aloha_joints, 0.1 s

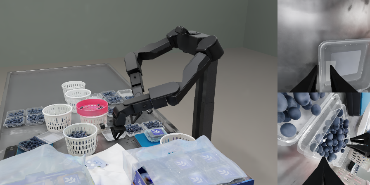R joints -63 14 113 -80 7 9 24, 440 71 40, 46 56 -69, 43 54 72, 0. L joints 54 -17 -66 40 77 19 -61, 586 186 20, 11 -18 -98, 5 -98 18, 23. Camera 997 1681 858, -33 -88 -34, -94 35 0
[0.950, -0.304, -1.145, 0.706, 1.345, 0.331, -1.060, 0.23, -1.094, 0.238, 1.965, -1.397, 0.117, 0.163, 0.419, 0.00]

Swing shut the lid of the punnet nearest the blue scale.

[0.942, -0.308, -1.140, 0.708, 1.350, 0.333, -1.055, 0.23, -1.086, 0.237, 1.970, -1.393, 0.115, 0.167, 0.419, 0.00]
